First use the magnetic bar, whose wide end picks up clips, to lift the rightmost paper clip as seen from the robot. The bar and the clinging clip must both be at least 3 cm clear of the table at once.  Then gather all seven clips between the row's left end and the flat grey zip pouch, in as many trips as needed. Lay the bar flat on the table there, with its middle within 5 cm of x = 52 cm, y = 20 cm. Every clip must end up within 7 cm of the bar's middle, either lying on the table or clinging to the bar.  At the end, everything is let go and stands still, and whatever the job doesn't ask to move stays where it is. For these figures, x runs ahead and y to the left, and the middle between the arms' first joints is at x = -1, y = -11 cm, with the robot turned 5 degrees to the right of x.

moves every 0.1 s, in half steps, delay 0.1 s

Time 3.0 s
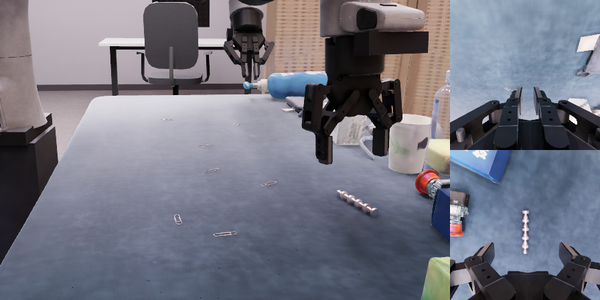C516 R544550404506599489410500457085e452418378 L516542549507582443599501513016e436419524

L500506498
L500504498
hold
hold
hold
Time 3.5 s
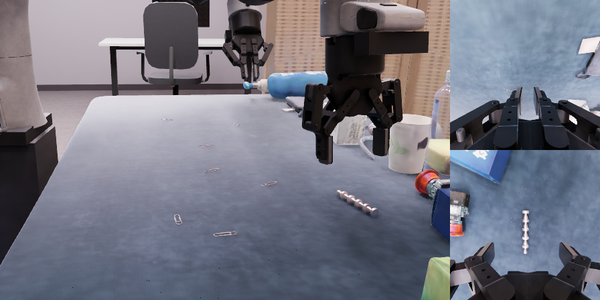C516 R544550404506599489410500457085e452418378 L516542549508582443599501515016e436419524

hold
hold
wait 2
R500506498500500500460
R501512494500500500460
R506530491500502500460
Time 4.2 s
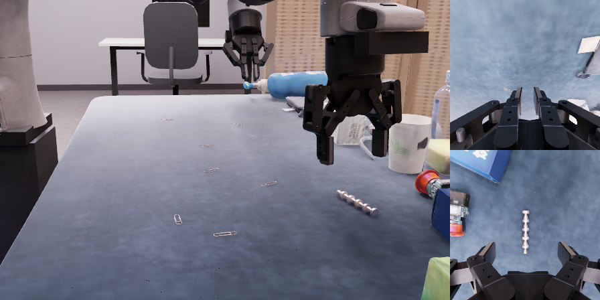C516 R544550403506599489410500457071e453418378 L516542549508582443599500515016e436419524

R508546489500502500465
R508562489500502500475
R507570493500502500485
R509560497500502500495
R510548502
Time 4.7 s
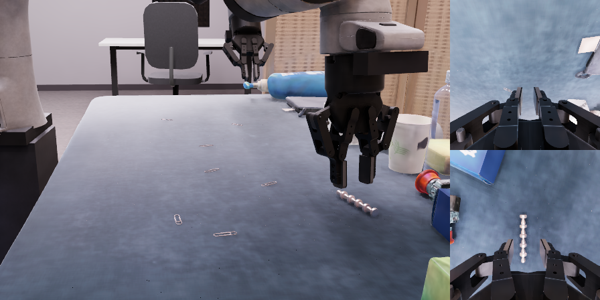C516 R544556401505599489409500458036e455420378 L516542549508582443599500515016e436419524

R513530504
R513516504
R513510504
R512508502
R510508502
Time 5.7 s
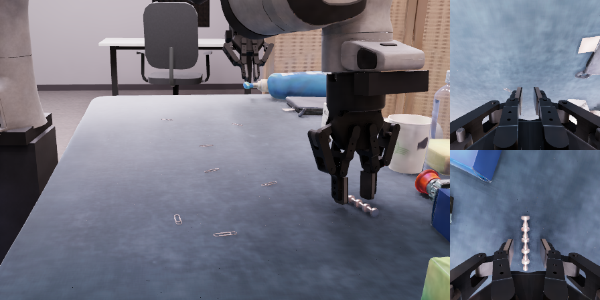C516 R545561402505599489409500459036e458424379 L516542549508582443599500515016e436419524

hold
hold
hold
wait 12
R498498500500500500483
R498498500500500500483
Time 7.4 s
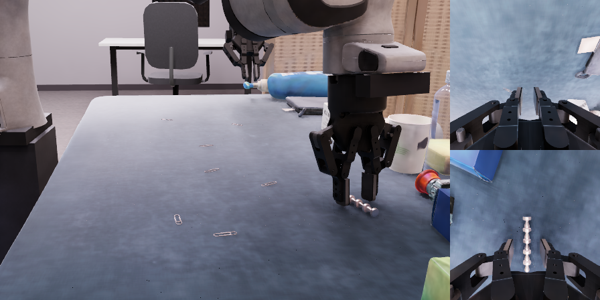C516 R545562402505599489409500459035e458424379 L516542549508582443599500515016e436419524

R498498500500500500486
hold
hold
hold
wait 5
R496500499500500502481
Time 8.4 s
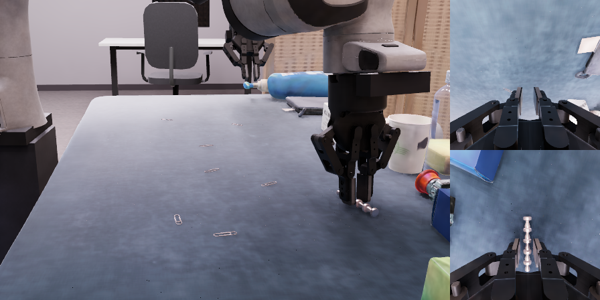C516 R546561402506599489409501459019e458424379 L516542549508582443599500515016e436419524

R496500499500500502481
R498500500500500502484
R498500500500500502489
R498500500500500502489
R498500500500500502489
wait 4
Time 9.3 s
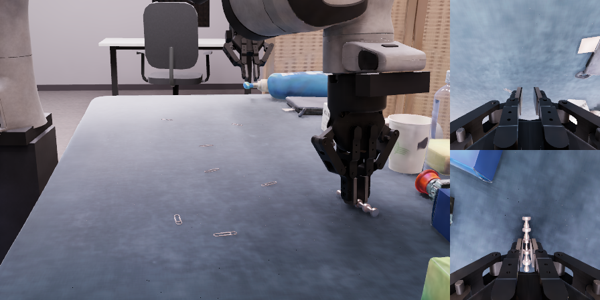C516 R545561402505599489409500459011e458424379 L516542549508582443599500514016e436419524

hold
hold
R500488502
R502476502
R500468502502490500490
R500466500502480498490
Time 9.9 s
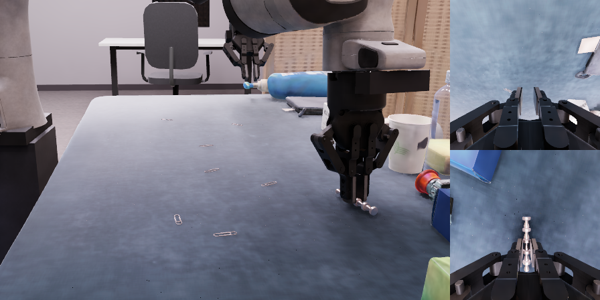C516 R545560401505599488409499459011e457423378 L516542549508582443599500514016e436419524

R487462492502458500490
R475458480504438501490
R454458462504410503490
R440456447504390501490
R425460439506374499490
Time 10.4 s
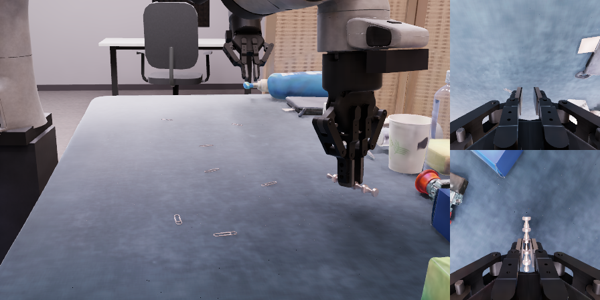C516 R542554400506599491427498431011e453418374 L516542549508582443599500514016e436419524

R437470451507400497490
R433476450505398497490
R451482466505420497490
R445484465505408497490
R458488471505424497490
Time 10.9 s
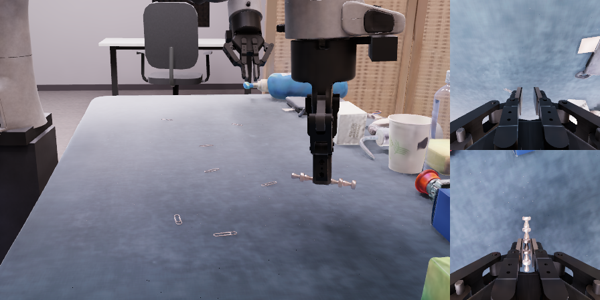C516 R530550390506600497482498402011e444411365 L516542549508582443599500514016e436419524

R449488463505412497490
R459488469505426495490
R449490463505412497490
R460490471505428495490
R451490464505414497490
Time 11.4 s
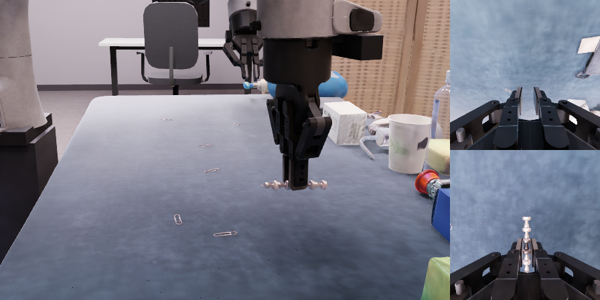C516 R521549383504600501532499405011e439407359 L516542549508582443599500514016e436419524

R462490471505428495490
R452494462505408495490
R445498454503396494490
R456498462503414494490
R456502460503416494490
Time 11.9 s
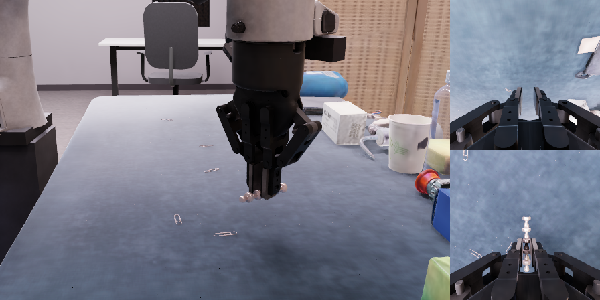C516 R511550376500600504577502436011e433404356 L516542549508582443599500514016e436419524

R458504463503414492490
R463508467503416492490
R468514470501424492490
R483514481501442492490
R496514489502454490490
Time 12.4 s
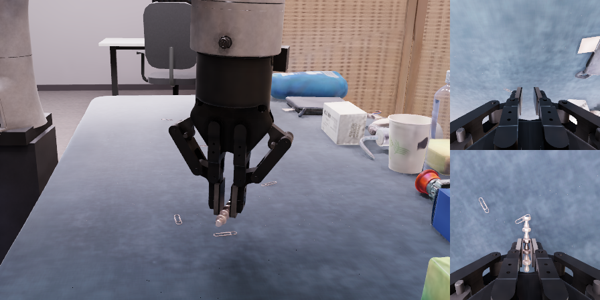C516 R501552369497600504598504481011e429403353 L516542549508582443599501514016e436419524

R509506497504470490490
R514504500504482490490
R518502501503490492490
R518500503505494493490
R518500503505496493490
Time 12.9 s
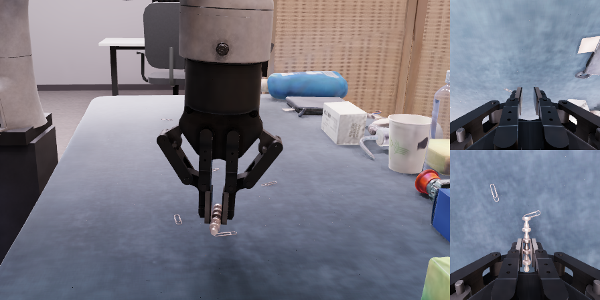C516 R499554368497600502600504495011e429403352 L516542549508582443599501514016e436419524

R518500503505496493490
R516502503505498493490
R512502504
R506502503
hold
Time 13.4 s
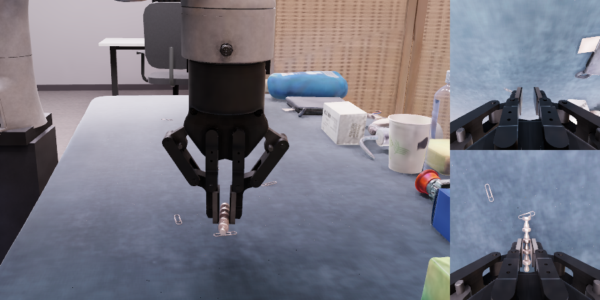C516 R501553368500600504600500497011e430403352 L516542549508582443599501514016e436419524

hold
hold
hold
hold
hold
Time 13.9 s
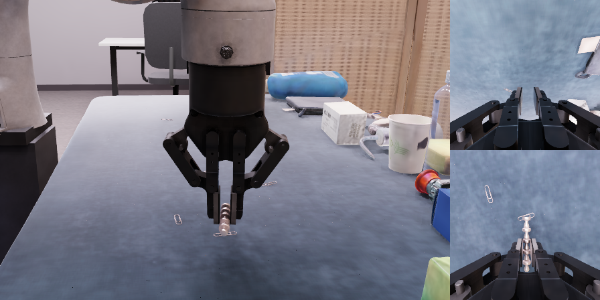C516 R501554369500600505600500498011e430404351 L516542549508582443599501514016e436419524

hold
R502500502
R503498505
R503498505
R503498505
R503504505
R504508503
R504514503
R504520503
R504524503
R505526505
R507526505
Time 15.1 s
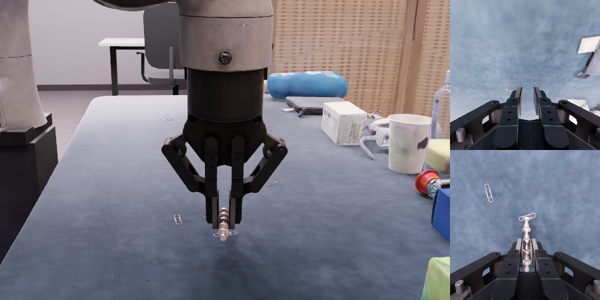C516 R501556369500600505600500499011e431404350 L516542549508582443599501514016e436419524

R509524506
R510522504
R510522504
R510518504
R510512504
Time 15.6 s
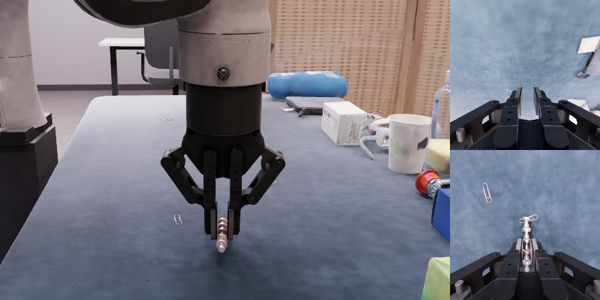C516 R501559369500600505600500499011e434406348 L516542549508582443599501514016e436419524

R510508502
R510506502
R508506501
R508506501
R508506501
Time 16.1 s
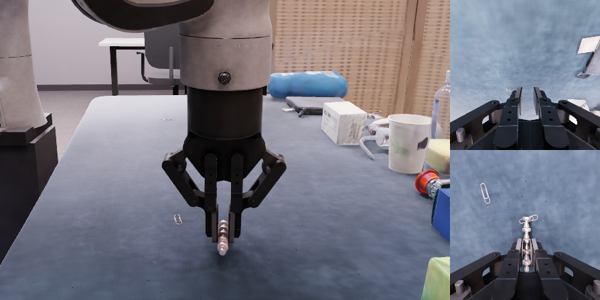C516 R501560369500600505600500498011e435407348 L516542549508582443599501514016e436419524

R506504501
R504502501
hold
hold
hold
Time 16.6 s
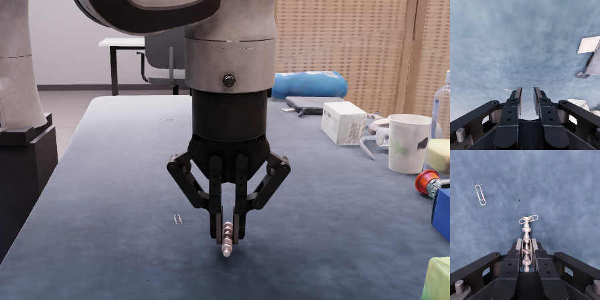C516 R502560370500600505600500497011e436407348 L516542549508582443599501514016e436419524

hold
R498486500
R498470500
R496444499
R495418495
R485416491496496501490
R472424487491492503490
R437444502491488503490
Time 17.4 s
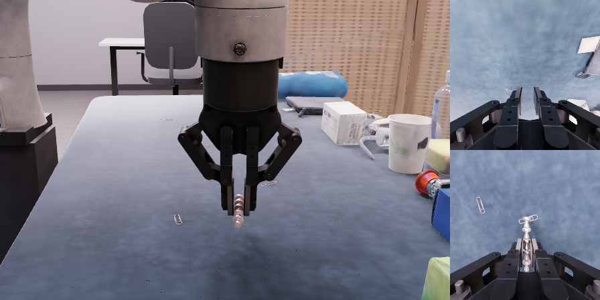C516 R505551372502600509600499495011e430404351 L516542549508582443599501514016e436419524

R410458519491486503490
R393488525491484503490
R387512520487482504490
R409528501488486502490
R439536492490488500490
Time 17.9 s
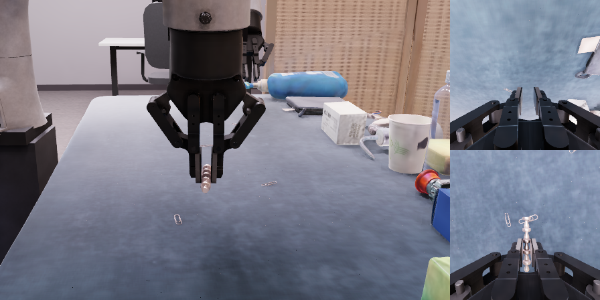C516 R492547381499600508600501503011e420398365 L516542549508582443599501514016e436419524

R464526486494494499490
R478518486
R486510488
R490508486
R488506486
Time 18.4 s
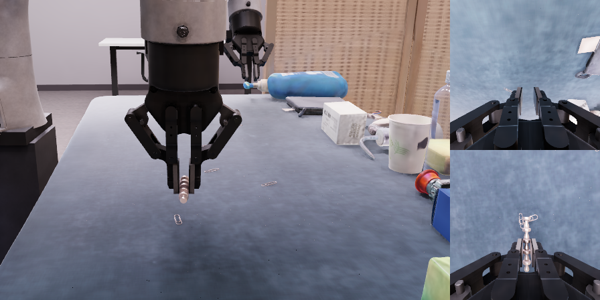C516 R489550381499600507600501506011e420398365 L516542549508582443599501514016e436419524

R488506486
R490504488
R491504492
R495500495
hold
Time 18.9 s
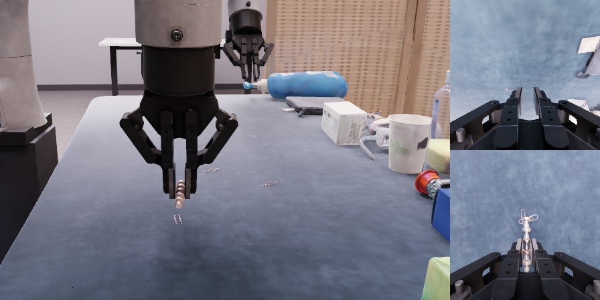C516 R488551379499600506600501505011e420399364 L516542549508582443599501514016e436419524

hold
hold
hold
hold
hold
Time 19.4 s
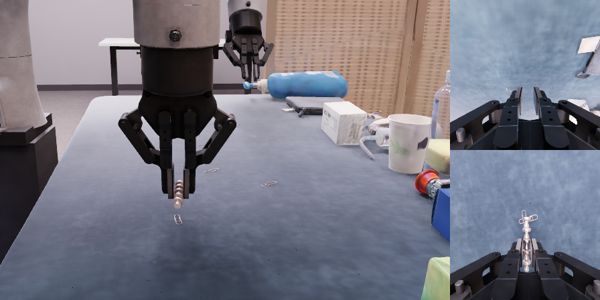C516 R488551379499600506600500505011e420398365 L516542549508582443599501514016e436419524

hold
hold
hold
hold
hold
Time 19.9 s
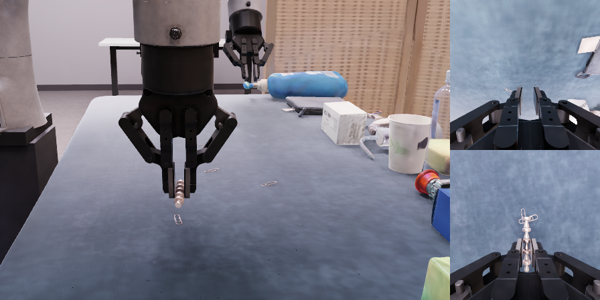C516 R488551379500600506600500506011e419398365 L516542549508582443599501514016e436419524

hold
R498506502
R498512502
R498520502
R500526502
R501530508
R500534514506504501490
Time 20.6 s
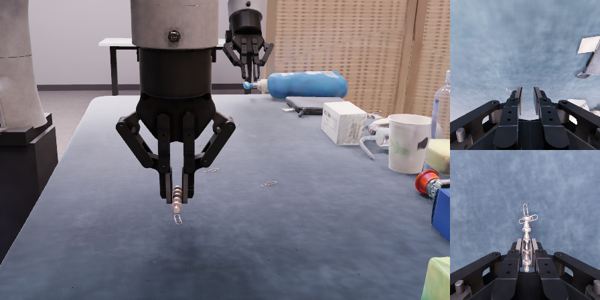C516 R488552377500600503600500507011e421399363 L516542549508582443599501514016e436419524

R501534516506504501490
R503532519506504501490
R505530517506504501490
R508528515506504501490
R510526514504504501490
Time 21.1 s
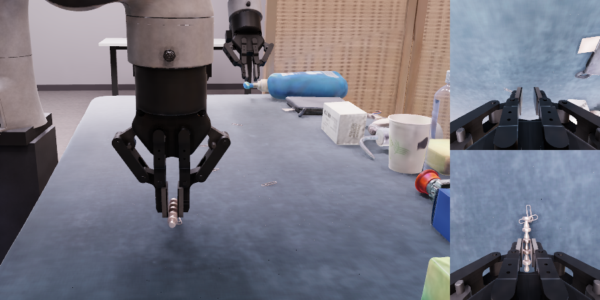C516 R486556377499600504600500508011e426401358 L516542549508582443599501514016e436419524

R512526514
R512522514
R512518514504504501490
R510514512
R511512510
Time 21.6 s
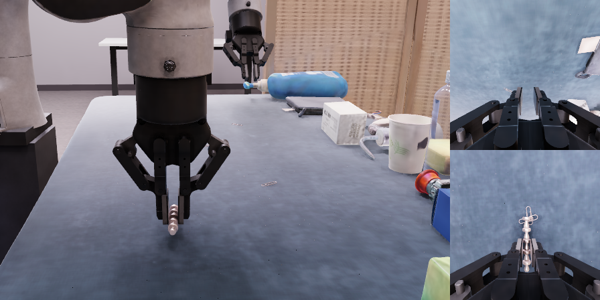C516 R486558378499600504600500508011e429402356 L516542549508582443599501514016e436419524

R509512510
R509512510
R507510509
R505508507
R503504505
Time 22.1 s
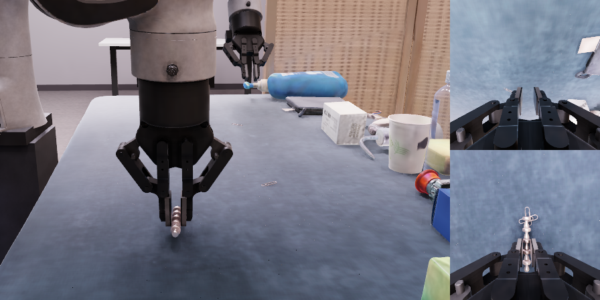C516 R487559378499600505600500506011e430403355 L516542549508582443599501514016e436419524

hold
hold
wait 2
R498484500
R498466500
R499460504
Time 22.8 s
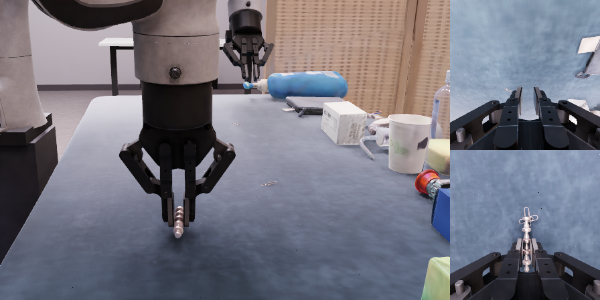C516 R488559380500600507600500505011e431403355 L516542549508582443599501514016e436419524

R496458497
R496462510494496501490
R496466526491494503490
R503470555491494503490
R511470579493494503490
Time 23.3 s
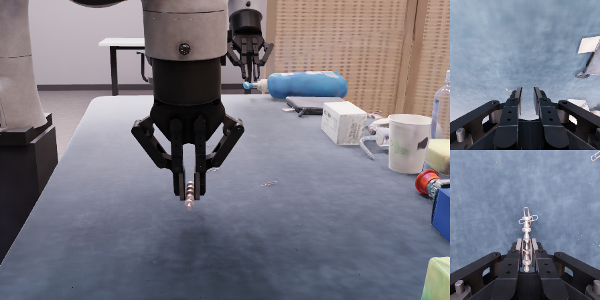C516 R491553386501600509600498505011e427401358 L516542549508582443599501514016e436419524

R522472611493496503490
R530472637493496505490
R538478664495496505490
R545484680497498506490
R550492687499498506490
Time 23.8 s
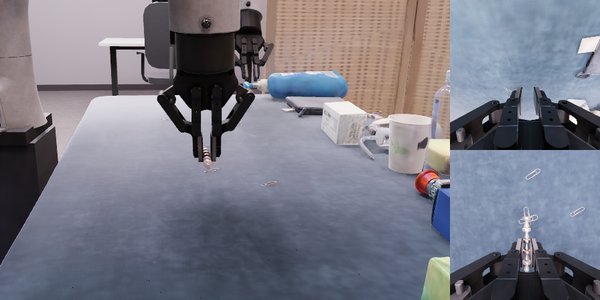C516 R496548415502600507600497509011e432403365 L516542549508582443599501514016e436419524

R554498689501498506490
R556504690501498508490
R559508692501498508490
R561512695499498508490
R563514697499498506490
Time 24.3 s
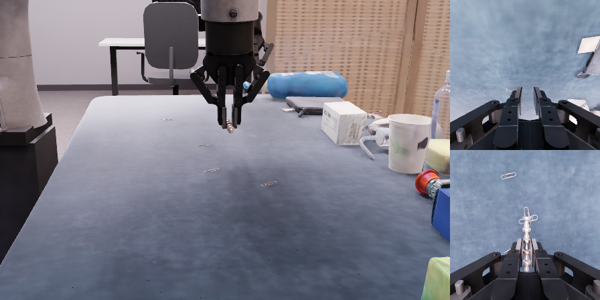C516 R504546448501600509599498511011e445412373 L516542549508582443599501514016e436419524

R564516699
R564516699499498504490
R564518691
R561518682499498504490
R558518664
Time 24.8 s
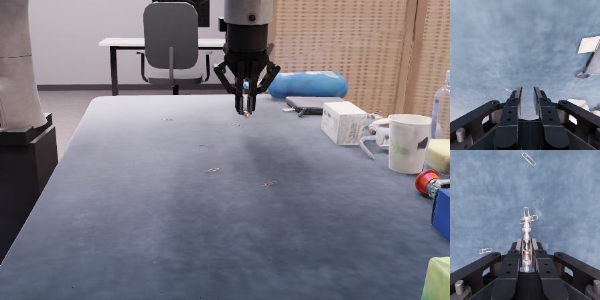C516 R512549484500600510599499513011e458429390 L516542549508582443599501514016e436419524

R556518651
R551518630499498504490
R545516617
R539516596 L502506490
R535516581 L503510482
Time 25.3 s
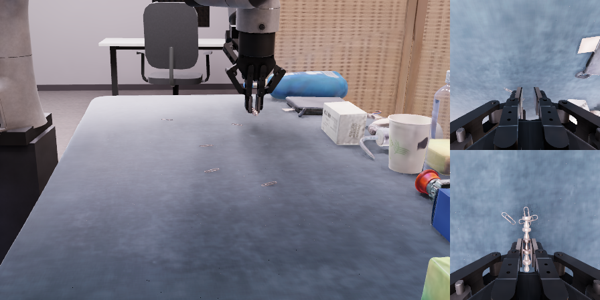C516 R517554511499600509599500513011e461450408 L516542549508582443599501514016e437419524

R529512559 L507526461
R525510543 L510542441
R522504526 L514554425
R520500513502494502490 L519562420
R517494507502494502490 L521562424501496496500
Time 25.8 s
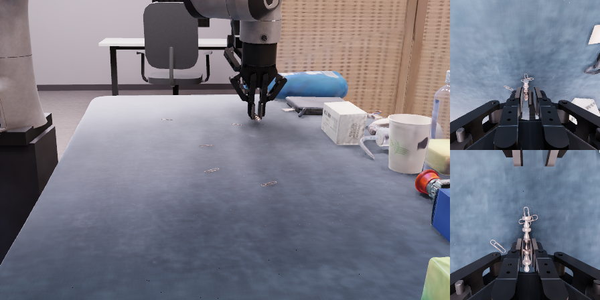C516 R519560518499600509599500512011e460461415 L516546541505581442599502512016e438419522

R514492502502494502490 L519558432501494496500
R510494502500494502490 L516548452501494496500
R508498501500494502490 L513538468501494496500
R508498501500494502490 L511526484501494494500
R508498499500494502490 L511520494503494494500
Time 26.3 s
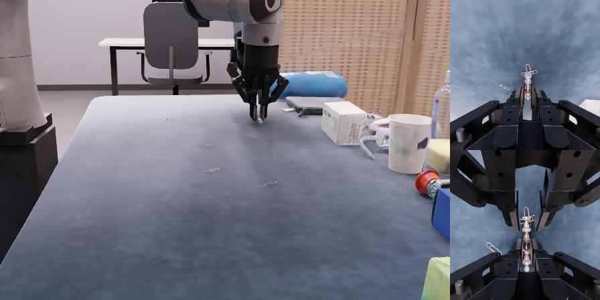C516 R520560519499600509599499512011e460463416 L518553529505581441599503513016e441420520

R506498499500494502490 L510516500503496494500
R506498499500494502490 L508514499503496494500
R506498499500494502490 L508514499501496494500
R506498499500494502490 L508514499501496494500
R506498499 L507512497
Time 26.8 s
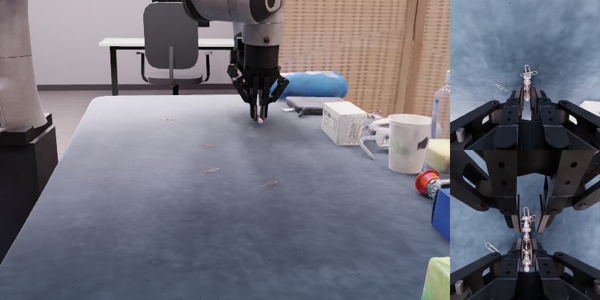C516 R520560519500600509599499513011e459463416 L519554529507581442599502514016e441421520

R504498499 L504510499
R502498498 L502506500
hold
hold
hold
